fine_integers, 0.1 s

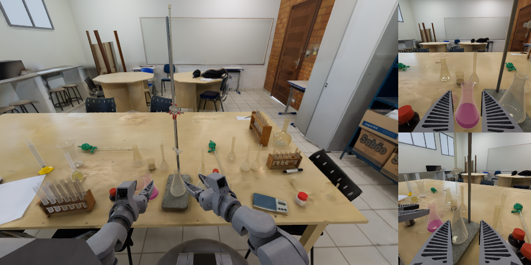R 256 46 163, 80 52 -30, 55 -84 -1, 64. L 269 264 131, 95 2 -31, 2 -100 -1, 64. Base. Camera -234 27 675, 87 -1 -49, -1 -100 0
25562,4550,16338,-21914,-6399,-16099,6390,26923,26413,13084,-25313,-195,-18273,6408,0,0,0

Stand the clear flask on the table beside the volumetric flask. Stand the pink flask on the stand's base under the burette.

26774,8067,15356,-21541,-6800,-15980,6100,26934,26423,13094,-25309,-191,-18271,6390,-9,-16,0
